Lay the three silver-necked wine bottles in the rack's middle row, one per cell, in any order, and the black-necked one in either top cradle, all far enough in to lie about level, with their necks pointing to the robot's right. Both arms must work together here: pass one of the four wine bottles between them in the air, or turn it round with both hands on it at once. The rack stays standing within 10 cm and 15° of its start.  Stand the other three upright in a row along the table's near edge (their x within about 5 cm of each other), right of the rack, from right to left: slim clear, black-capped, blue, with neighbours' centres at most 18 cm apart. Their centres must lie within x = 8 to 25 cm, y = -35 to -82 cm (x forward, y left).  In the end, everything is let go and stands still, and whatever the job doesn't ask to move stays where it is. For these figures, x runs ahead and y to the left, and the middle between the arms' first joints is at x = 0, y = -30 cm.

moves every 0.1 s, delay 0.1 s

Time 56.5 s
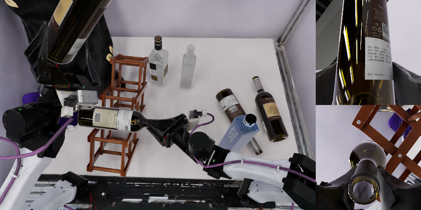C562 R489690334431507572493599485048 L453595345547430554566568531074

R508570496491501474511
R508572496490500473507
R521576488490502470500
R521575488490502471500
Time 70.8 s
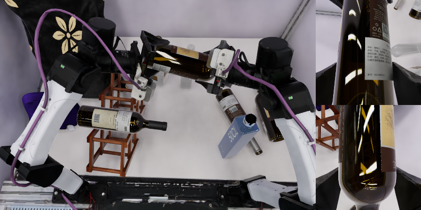C562 R526644355415528544526449582074 L503636358593534516473590466074

R498469497513498504490 L497536500487498509511
R498465496514498505490 L497540502486497510500
R498463495515498505490 L486539493484499511500
R498463495515498505490 L476537482482501512500
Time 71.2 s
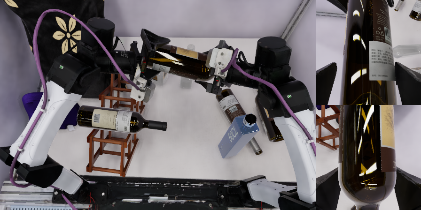C562 R526645355415529544526450583074 L503635357593533515473590466084

R498463495515498505490 L473537479482502512500
R498463494515497506490 L465531478482501511500
R497461493515497506490 L462526480483499511500
R497461493515497506490 L463526484482498510500
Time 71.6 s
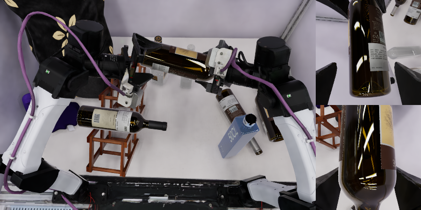C562 R526646356415530544526450583074 L495632350594533511472590465084

R499471494510496505490 L461524484480496509500
R500484495505496504490 L460525483478494507500
R501495496501496503490 L465528487477493507500
R502516499492497502490 L468529489474491506500
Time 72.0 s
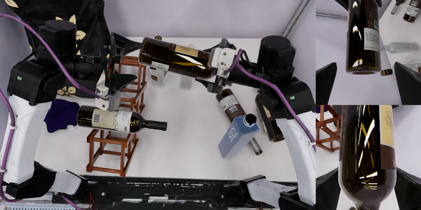C562 R525641354413525543525448582074 L484627346594531514476590463084

R505532502485498500490 L472529493471489504500
R505535503484498499490 L478533499470490504500
R505548503477498498490 L481535504468489503500
R503558503473497498490 L483535507468489502500
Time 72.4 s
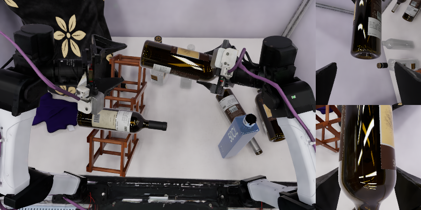C562 R527644353413527540524452584074 L478624343594528517481588457084

R503553503476497499490 L485535509470490503500
R503558500473496498490 L486533512471490501500
R502557497472496499490 L486530515471490500500
R501547495476495500490 L489531515473491501500
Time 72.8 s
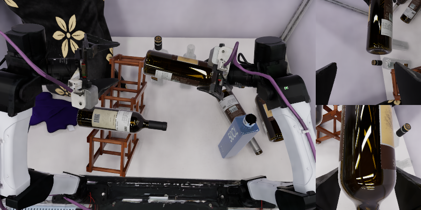C562 R528655355413536534523468592074 L474623344594526520488584448084

R501551492474495500490 L488530518472490500500
R501554490472494501490 L489531520470490499500
R500546489476494502490 L489532521472490500500
R500551487472494502490 L489532523471490499500
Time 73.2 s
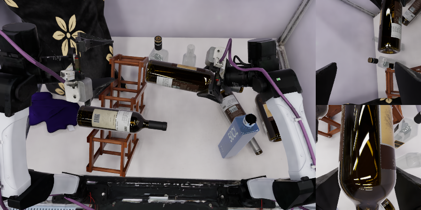C562 R529666355414544526521484596074 L472622344594524523495580440084

R500553485470494502490 L489533525469490498500
R499544484474494504490 L489534524471490499500
R500548481471495504490 L488534526470490499500
R500549478469495504490 L488534526469489498500
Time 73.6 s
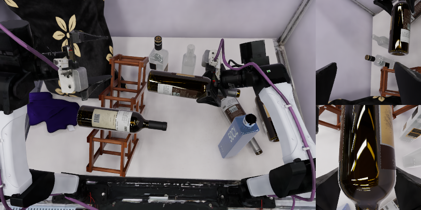C562 R530678355415550517519501598074 L469621347594521526502574433084

R499539478472495505490 L489534525470490498500
R499543475469495506490 L488535527469490497500
R499546473467495506490 L487534527468490496500
R498536472470496507490 L488535527470490498500
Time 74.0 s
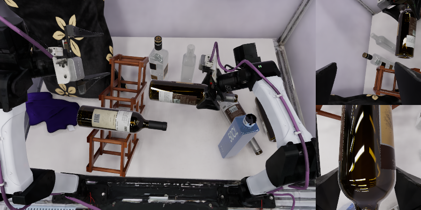C562 R531691355416554505518518597074 L467620349594519530510567426084

R498537470468496508490 L487535528469490497500
R497533468468497508490 L487534526469490497500
R497529467468498509490 L486533525470490497500
R497526465468499509490 L487533525471490497500
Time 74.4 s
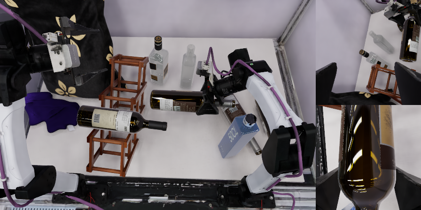C562 R531702353417555495516533593074 L464620352593518533517558421084

R497520464469500509490 L488534524472491497500
R496513465471500509490 L488535524472491497500
R495509466472501510490 L489535524473492498500
R495507467473501510490 L489536524474492498500
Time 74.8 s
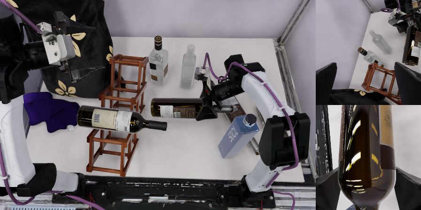C562 R531708351417555489515541590074 L463619353592517535521553418084

R496504467474501510490 L490536524475493499500
R493502468474502509490 L489537523476493500500
R491500468474502509490 L489538523477493500500
R489500468474503509490 L487539523477492501500
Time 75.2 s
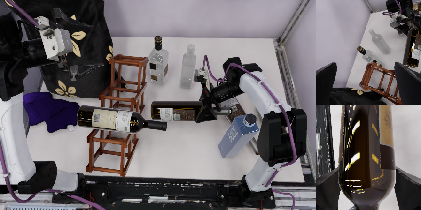C562 R531711350417554486515546588074 L462619355592516536524549416084

R490499469474503509490 L488539521477492501500
R491498471476503509490 L490539521478493501500
R491496472477502509490 L491539520478494501500
R491495472478502509490 L491539520478494501500
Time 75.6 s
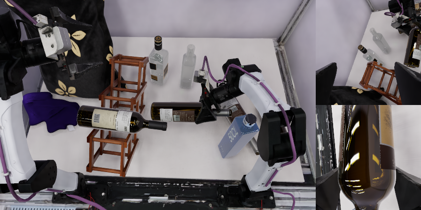C562 R531712349417553485516549586074 L461619356591516537525549416084

R491495471478502509490 L491539520478494501500
R492495471478502509490 L491539520478494501500
R492495473480501509490 L492538518479494501500
R493492478483501508490 L494532511481495501500
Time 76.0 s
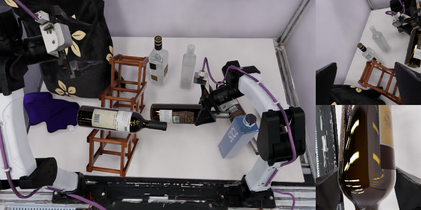C562 R530713347415550483515554582074 L460622359591518538526545415084

R494489484487501507490 L496524501486496501500
R496488488491501505490 L498515495490498501500
R497490491494501504490 L499509493494499500500
R499494494496500502490 L500504493496500500500
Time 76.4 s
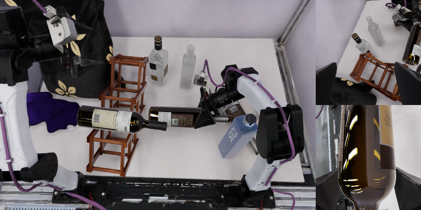C562 R529712343412543478512564576074 L459629362589525539530533410084

R500497497 L501500495
L501497496
L501496497
R501501502 L501494498503501500500
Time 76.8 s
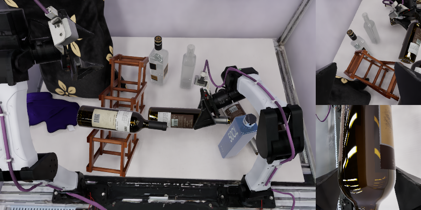C562 R529711341412541477512567573074 L459630361589526538530530409084

R501501502 L501494499503501500500
R501501502 L501494498503501500500
R501501502 L501495499503501500500
R501501502 L501498499
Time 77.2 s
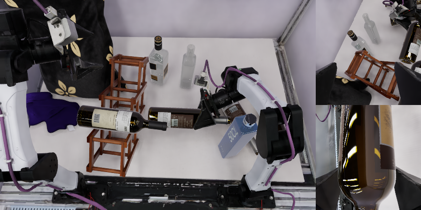C562 R529711341412541477512567573074 L459630361589526538530531410084

R501501502
R501501502
R501501502
R501501502
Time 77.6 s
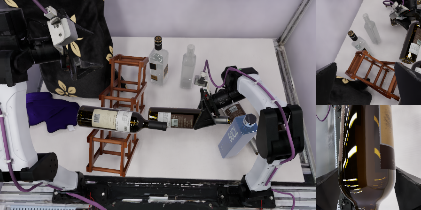C562 R529711341412541477511566574074 L459629360589526538530531410084

R501499503502502501490
R501497505503503503490
R501495506504505505490
R501493506505506507490
R495493504504505507490 L501501502
R490490504503505506490 L501501501
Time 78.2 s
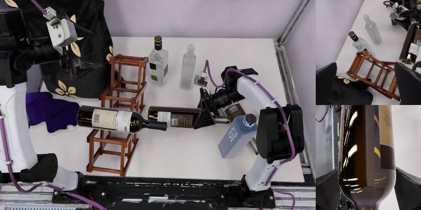C562 R528712342411540479511565575074 L459629360589525538530533410084

R485488504503504506490
R483488504502503505490
R480489502502502505490
R479489501502502505490
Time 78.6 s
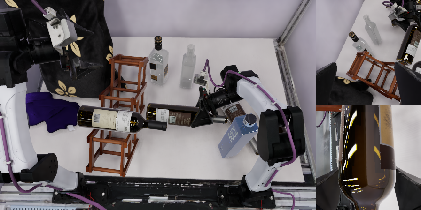C562 R526712344410540482513564576074 L459629360589525538529533410084

R482489501502502505490 L500502501
R485488502502502505490 L500502501
R487488503503502505490 L500501501
R489488503503501505490
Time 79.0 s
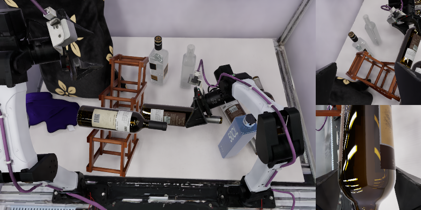C562 R522712344410540482514565574074 L459629360589525538529532410084

R491488501504501505490
R493488500504501505490
R495488501504501505490
R496488500504500505490
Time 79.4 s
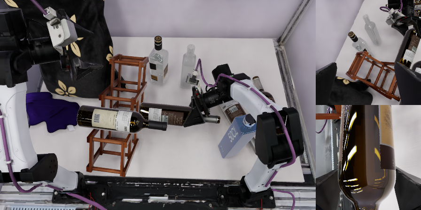C562 R520712345410539482514566574074 L459629360589525538529532410084

R496488500504500504490
R496488500505500504490
R496489500504500504490
R497491500503500504490
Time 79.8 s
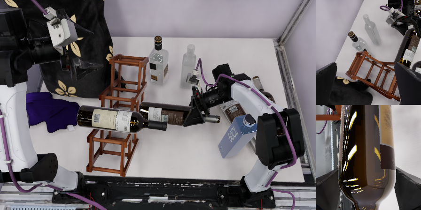C562 R520711345409539483514565575074 L459629360589525538529532410084

R498496500
hold
R498504500
R496503501
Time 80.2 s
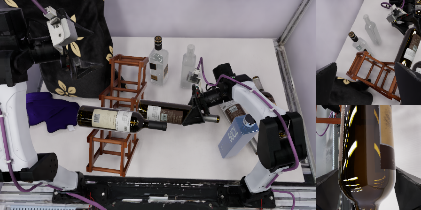C562 R519709345408536484511564576074 L459629361589525538529532410084

R494502502
R493502502
R496502502
R498503502
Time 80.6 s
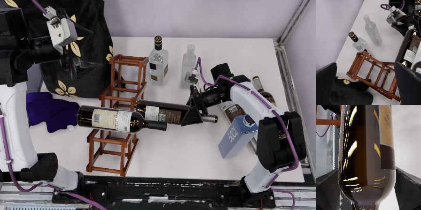C562 R517709345408536483511564576074 L459629361589525538529533410084

R500503502
R501502502
R501502502
R501502502
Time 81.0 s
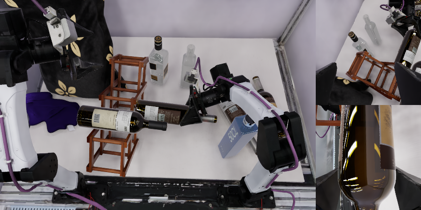C562 R517709345408535484511564576074 L459629360589525538529532410084

R501502502
R501502502
R498502502
R495502503
R493502503
R491502503
R494503503
R497503503
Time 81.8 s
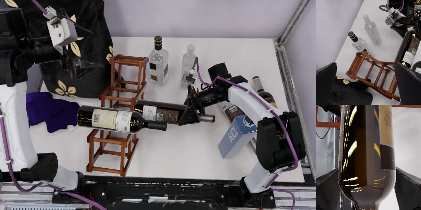C562 R515708345408535483510564576074 L459629360589525538529532410084

R499504503
R500504503
R500504502
R500504502
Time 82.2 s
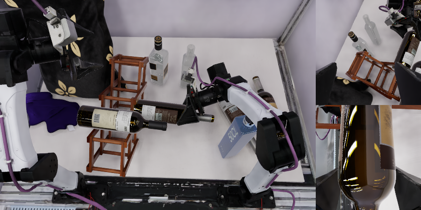C562 R514708345408535483511565576074 L459629360589525538529532410084

R500504502
R500504502
R501504502
R501504502
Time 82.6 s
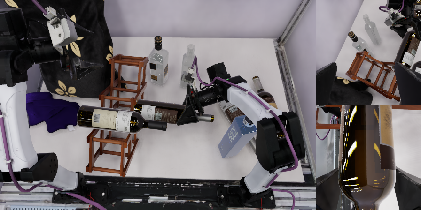C562 R514708345408535483511564576074 L459629360589525538529532410084

R501504502
R501503501
R501503501
R501502500
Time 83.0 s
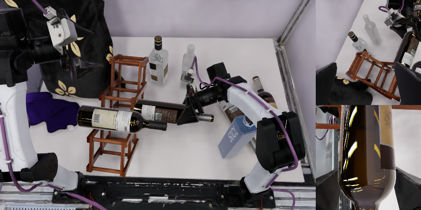C562 R514709346408536484512563576074 L459629360589525538529532410084

hold
hold
hold
R491502503499500501490
R481502506500501502490
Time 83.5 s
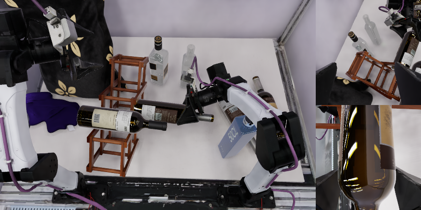C562 R514709346408536484512563576074 L459629360589525538529532410084

R473504507500501503490
R470506507500501504490
R470506509500501504490
R471506511501502504490
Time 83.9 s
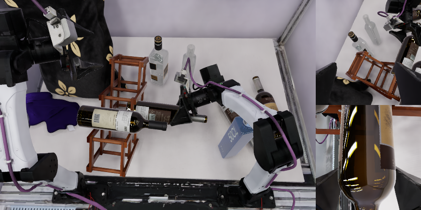C562 R507710345408534483510565576074 L459629360589525538529532410084

R471503512502502503490
R470502510502502501490
R473500509
R476500509
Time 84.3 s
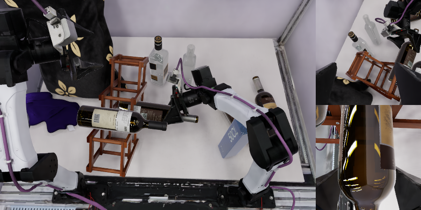C562 R500711346407532483509566575074 L459629360589525538529532410084

R478500509
R479500510
R478499510
R477498510
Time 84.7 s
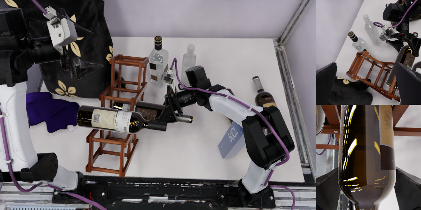C562 R495712347407532483509566574074 L459629360589525538529532410084

R477498509503501500490
R477499510503501500490
R477499510503501499490
R477499509503502498490
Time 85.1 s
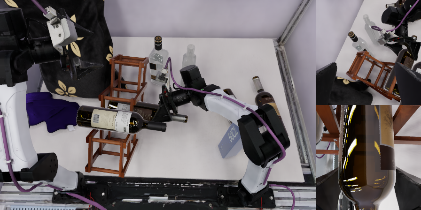C562 R490712348407531482508567574074 L459629360589525538529532410084

R478498509503502497490
R480498509502502496490
R482498509502502497490
R484498508502502497490
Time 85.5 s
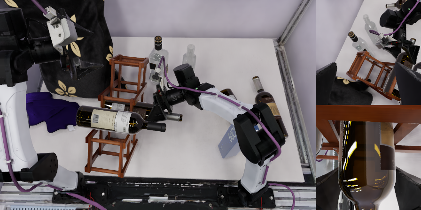C562 R486711348407533482509566574074 L459629360589525538529532410084

R486498508503502497490
R485498508503502497490
R485498508503501498490
R488498508503502499490
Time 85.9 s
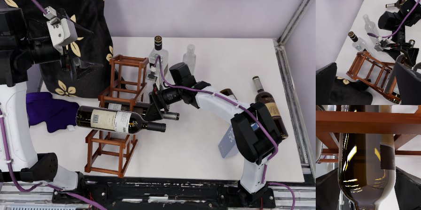C562 R483711348408535481510567574074 L459629360589525538529532410084

R491498508503502499490
R493498507503502499490
R493498507503502499490
R493498507503502499490
R493498507503502499490
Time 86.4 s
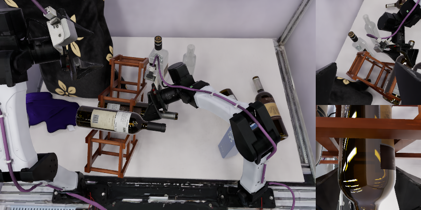C562 R482711349408535481511567574074 L459629360589525538529532410084

R493498507503502499490
R496499507503501500490
R498499506
R500499505
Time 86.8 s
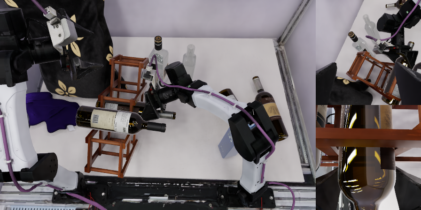C562 R480711349409536482512566574074 L459629360589525538529532410084

R501499505
R501499505
R500499505
R500499504
R501499504
R501500503
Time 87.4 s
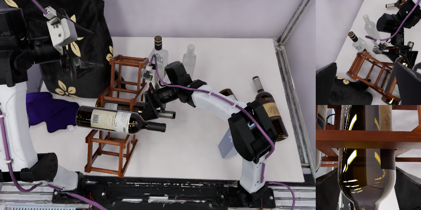C562 R480710349409536482512566574074 L459629360589525538529532410084

R500500503
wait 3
R500501503502501500490
R500503504502502499490
R500505505502503498490
R500507506502503498490
R500508506502504497514
R501509506502504497511
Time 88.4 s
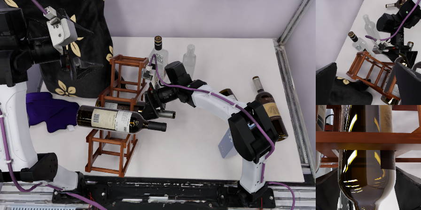C562 R480711350409537483512565575074 L459629360589525538529532410084

R501509506501504497511
R503512503498504496500
R516506501493501493500
R527498502491499491500
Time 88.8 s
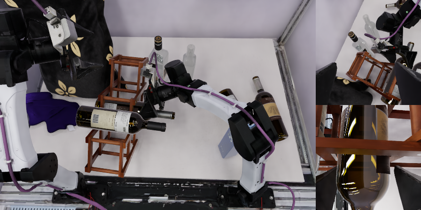C562 R479709352408535486511560579084 L459629360589525538529532410084

R538495509492503488500
R547499510491507485500
R550508507490509483500
R553511499491511483500
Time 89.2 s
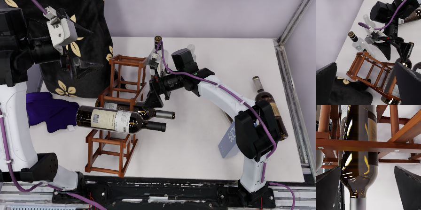C562 R486703360408538491515557581085 L459629360589525538529532410084

R556510495493512483500
R559509491495513484500
R548510486494510486500
R549517482492510486500
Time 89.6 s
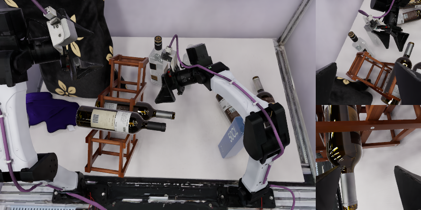C562 R499701366411546502529552580085 L459629360589525538529532410084

R550523481490510486500
R558528480489512485500
R549523480489511487500
R548521479490510488500
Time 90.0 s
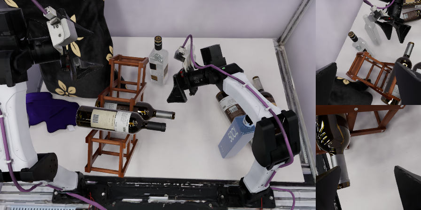C562 R511702367416552512541548578085 L459629360589525538529532410084

R547521477490510488500
R554525476490511487500
R546524476489510489500
R547523476490510489500
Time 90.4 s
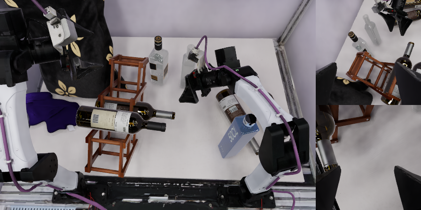C562 R523703367421557521551543574085 L459629360589525538529532410084

R546524475489510489500
R552526474489511488500
R543524474489509489500
R544524472489509490500
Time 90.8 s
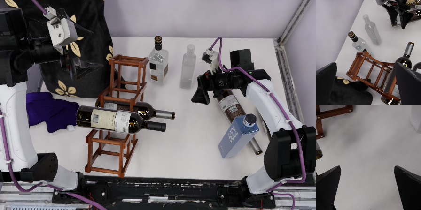C562 R538705368428562532562537569085 L459629360589525538529532410084

R544525471489509490500
R550527470488511489500
R541524471488510491500
R540524470488510491500
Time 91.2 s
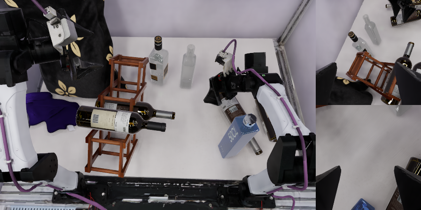C562 R550706368436566540571530563085 L459629360589525538529532410084

R540525468488510492500
R547527468488511491500
R538525469488510493500
R537525470489510493500
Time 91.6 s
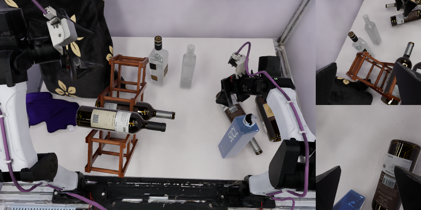C562 R561708368444569546578525558085 L459629360589525538529532410084

R536525470490510493500
R543525471491511492500
R536522473491510493500
R536522474491510493500
